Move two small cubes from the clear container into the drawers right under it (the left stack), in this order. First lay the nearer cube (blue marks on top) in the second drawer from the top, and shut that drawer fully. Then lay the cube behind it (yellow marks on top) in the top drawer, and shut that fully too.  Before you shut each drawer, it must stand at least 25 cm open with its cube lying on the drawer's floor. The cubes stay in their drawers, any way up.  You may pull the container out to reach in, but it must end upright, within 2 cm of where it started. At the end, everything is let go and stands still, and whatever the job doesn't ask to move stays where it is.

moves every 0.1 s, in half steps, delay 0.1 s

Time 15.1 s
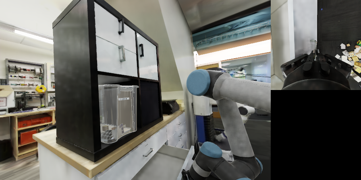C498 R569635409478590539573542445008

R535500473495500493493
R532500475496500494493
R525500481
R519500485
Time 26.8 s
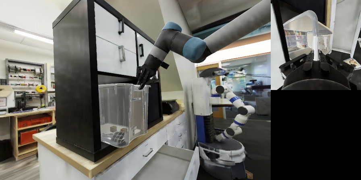C498 R509491397449577538562564454015

R547494472
R547494472
R542494474
R541494475
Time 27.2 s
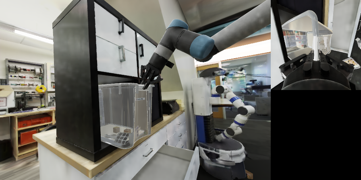C498 R514492393449577538562564454015

R539496474504500502490
R541498475
R542500474505500504490
R542504474504500506490
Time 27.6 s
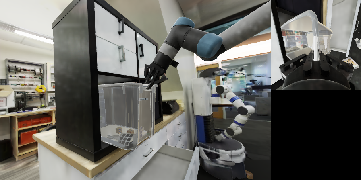C498 R519492390449577538562564454015

R540506473505500507490
R539508474505500507490
R539510474507500508490
R539512474507500508490
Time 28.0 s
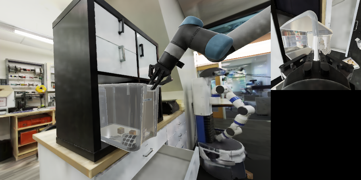C498 R523493387447575540560566455015

R539512474507500508490
R536514475506500510490
R536516475508500511490
R535520477508500511490
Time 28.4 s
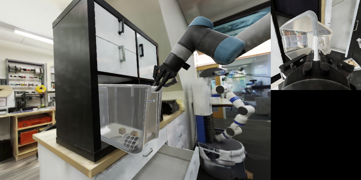C498 R527495384444572541558569457015

R534522476510500511490
R534524476510502511490
R533522478510502511490
R529520481508500511490
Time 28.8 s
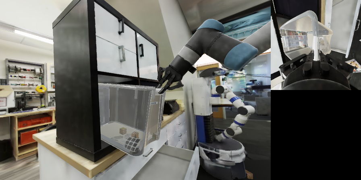C498 R531498382442569543555573459015

R528518483508500511490
R522514486506500510490
R519512489505500507490
R513508491504500506490
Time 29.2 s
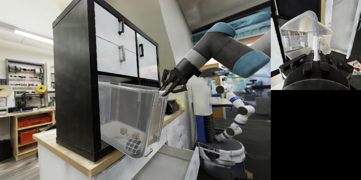C498 R534501379439565546552576461015

R510506494
R509506495503500504531
R509506495501500503531
R508504497502500501531
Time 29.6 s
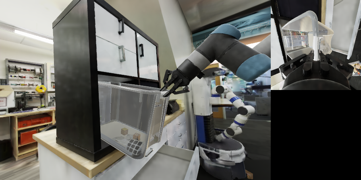C498 R535502379437562547550578463015

R506504496500500500531
R505504498500500500529
R504500500500500500513
R512492494
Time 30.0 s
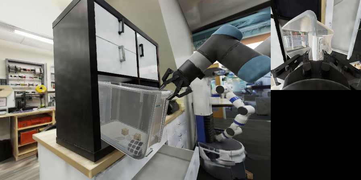C498 R535503378437562547549579463046

R519486489
R523478484499502497500
R525472481
R519466485492500489500
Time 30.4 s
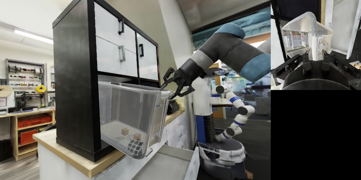C498 R537502377437562547550579463046

R511462490486500482500
R502458496481500475500
R495454502479500470500
R488454506478500467500
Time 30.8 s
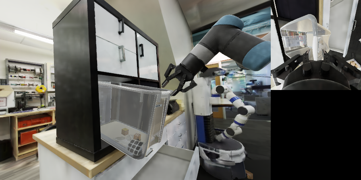C498 R539498376441568544554573459046

R486454506478500467500
R481456511478500467500
R479458512479500470500
R472462516481502471500
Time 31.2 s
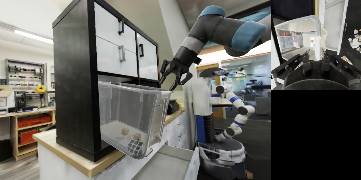C498 R537493377451579537563561452046

R472464517484502474500
R469466518484502474500
R469468518485502475500
R468470520485500475500
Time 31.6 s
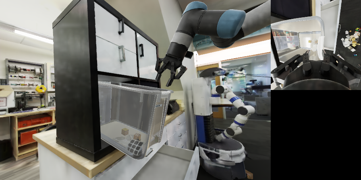C498 R534489379461587531569550448046

R468470520487500476500
R468470520487500476500
R468470520487502476500
R468470520487502476500
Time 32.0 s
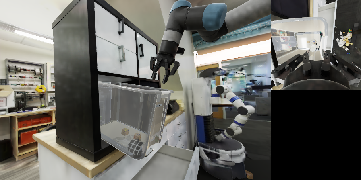C498 R531486382470592526574539445046

R468470520487502476500
R468470520485502475500
R468472520487502476500
R475478515489500481500
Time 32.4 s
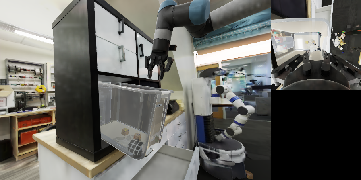C498 R527483384480596521577528442046

R482484509493500488500
R489490504496500494500
R493494501
R496496500
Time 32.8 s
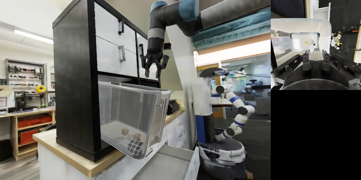C498 R525481386486598517578521441046

R496498498
hold
hold
hold
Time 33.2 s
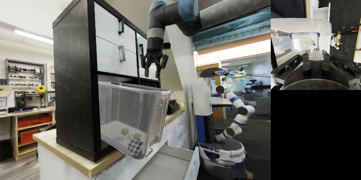C498 R524480386486598517578521441046

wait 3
R494514508499498497500
R474554527499496488500
R445614549500492478500
R419684572500486464500
R397748584500482453500
R417710566499484462500
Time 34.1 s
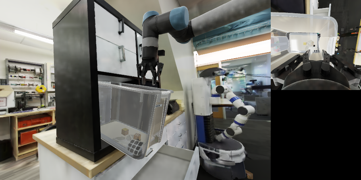C498 R519492391494598516581515443046

R417740562499482457500
R424750552499482457500
R443700539499486466500
R449696531500486469500
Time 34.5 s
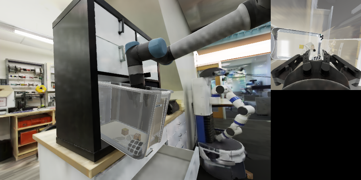C498 R509520399510598516586499449046

R463656522501488476500
R475610515500490482500
R485570508501494489500
R491538505501496494500
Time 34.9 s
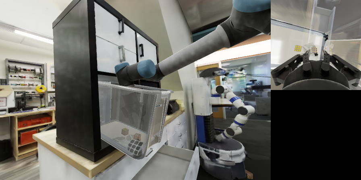C498 R504540402520596517588490454046

R496520503
R497510501
R499506502
hold
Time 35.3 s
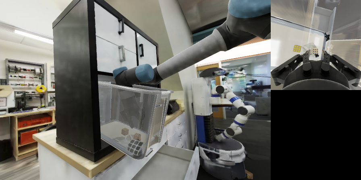C498 R503543402522596517588488455046

hold
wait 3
R500510500
R499522502498500499500
R499534502
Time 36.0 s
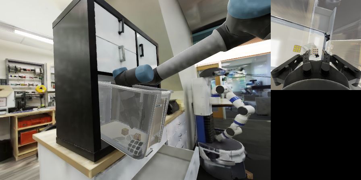C498 R503544402522596517588488455046

R499538502496500498500
R500544500
R502546501
R502546501
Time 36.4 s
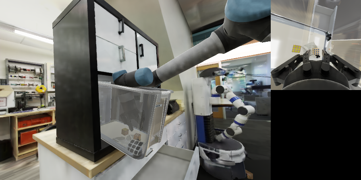C498 R502548402522596517588487455046

R504548500497502496500
R504546500
R507542499
R507534499
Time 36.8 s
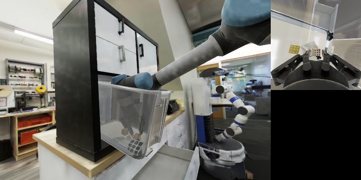C498 R502553402523596516588486455046

R506528501
R504522500
R504520500
R504514502500500500492
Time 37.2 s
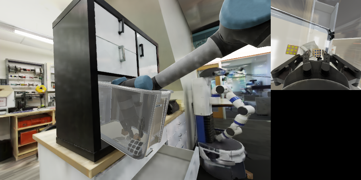C498 R502556402523596516588486455046

R504508502500500500492
R503504504500500500487
R503502504500500500487
R503500504498500499487
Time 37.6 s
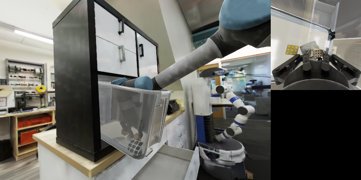C498 R502556403523596516588486455040

R502498505498502499491
R500496504498502499465
R499496506500502500467
R503490504500502500469
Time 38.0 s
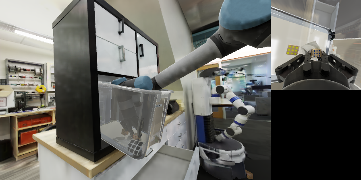C498 R502556403523596516588486455030

R504484502500500500471
R506476501500500500473
R507464499500500500473
R507456499500500500473
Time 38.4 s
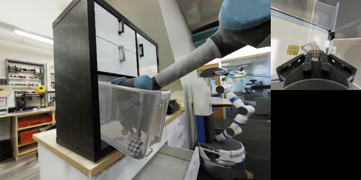C498 R502555403523596516588486455027

R505450498
R504446500
R504444502
R504442502
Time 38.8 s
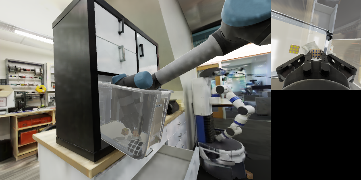C498 R502551402523596515588486455027

R502444501
R501444503
R501444503
R501442503
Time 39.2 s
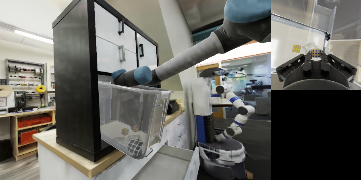C498 R502545402523596515588486455027

R503440504
R504440502
R504440502
R504440502
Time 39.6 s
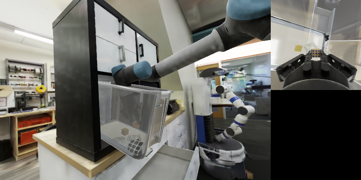C498 R502539402523596515588486455027

R503448504
R503460504
R503470504
R503480504
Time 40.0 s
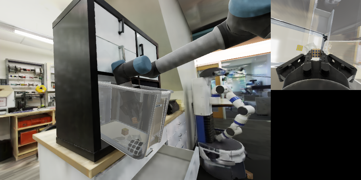C498 R502534402523596515588486455027

R504484502
R504488502
R504488502
R503490504
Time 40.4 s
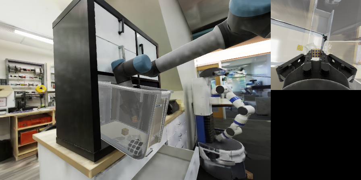C498 R502533402523596515588486455027

R502492501
R502496501
hold
hold
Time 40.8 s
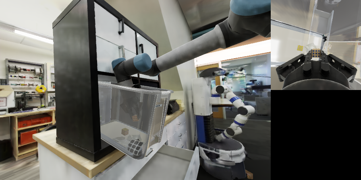C498 R503532403523596516588486455027

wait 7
R505494503499502502490
R525470508497504505490
R557432516496506513490
R595386524493510523490
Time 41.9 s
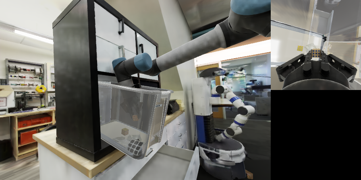C498 R504531403522596515588487455027

R635346525492512534490
R671314518493514543490
R641348511494510535490
R662338496496510540490
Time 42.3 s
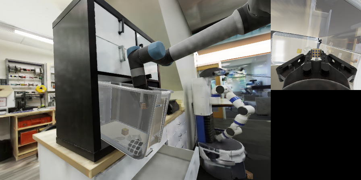C498 R518515406511599511587496451027

R676336476500510547490
R699328456503510553490
R660366458503508544490
R662374441507508546490
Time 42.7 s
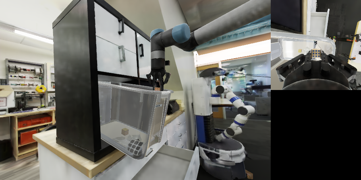C498 R538495405494599510584511447027

R657388427511508545490
R656398411515506547490
R646410404518506546490
R627430404518504540490
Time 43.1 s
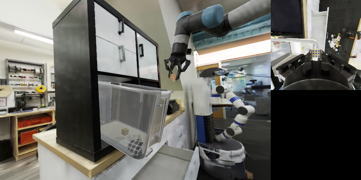C498 R558481397476596514578528445027

R599450415517504533490
R570468434515502525490
R543482457510500516490
R523490476506500510490
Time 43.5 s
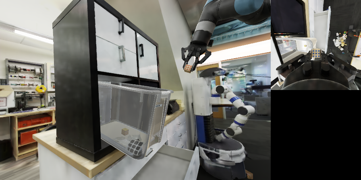C498 R571473387462590522572543446027

R512496488504500506490
R505498494
hold
hold
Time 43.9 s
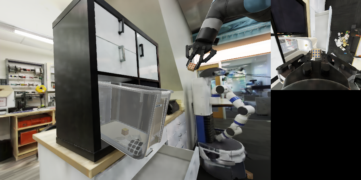C498 R573473384459588523571547447027

hold
R499502506
R496512522499500497490
R489528546498500495490
R483548576496502489490
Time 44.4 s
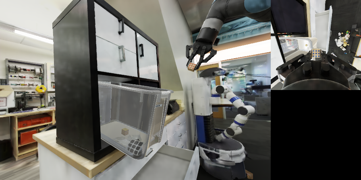C498 R573473385459588524570547447027

R475570608496502485490
R468598635495504482490
R460626661494504479490
R454658678493504477490
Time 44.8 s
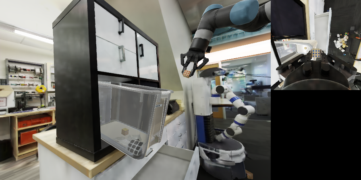C498 R570481396464590522572542445027

R451692689493504472490
R460658647495504478490
R460684647495504478490
R460712647494504475490
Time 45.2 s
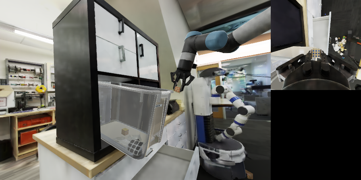C498 R566500417473594521575534443027

R468674616496504480490
R468712620495502478490
R469746618495502473490
R475702592497502479490
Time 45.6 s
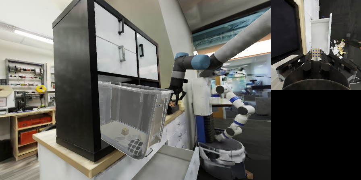C498 R562523432482597519577526441027

R476740591496502476490
R481768580495502473490
R486718560496502480490
R490750553495502478490
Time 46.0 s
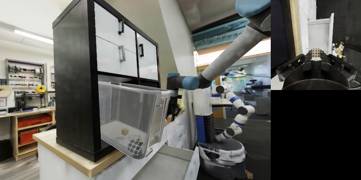C498 R559551444492598517578517440027

R496768540496500476490
R498716528498500481490
R505736518497500479490
R511742505497500479490
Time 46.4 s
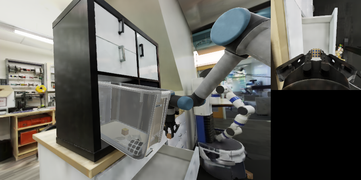C498 R559580450501599516579509440027

R515752496498500477490
R520748485497500479490
R521726479499500479490
R520688476499500484490
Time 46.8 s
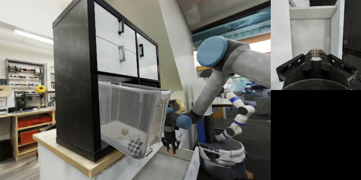C498 R561608450509598515579502439027

R517638479499500488490
R510590485500500491490
R504554491
R501530494
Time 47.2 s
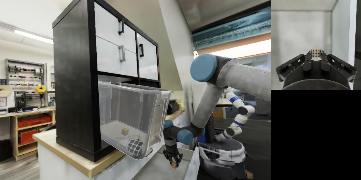C498 R564626448514598514579497439027

R497518496
R497510496
R496508498
R496506498
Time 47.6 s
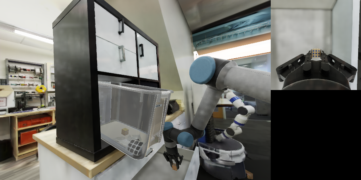C498 R564628447516598514579496439027

R496504498
hold
hold
hold
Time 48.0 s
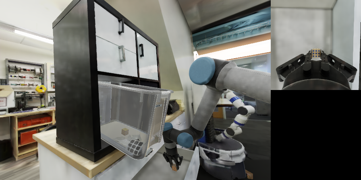C498 R563629447516598514579496439027

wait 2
R502508501
R502518501
R502528501
R502536501
R502538501
R502540501
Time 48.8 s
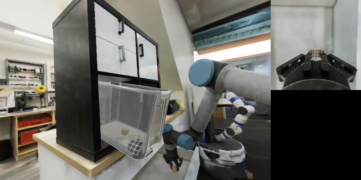C498 R563632447516598514579496439027

R501540503
R501538503
R501532503
R501526503
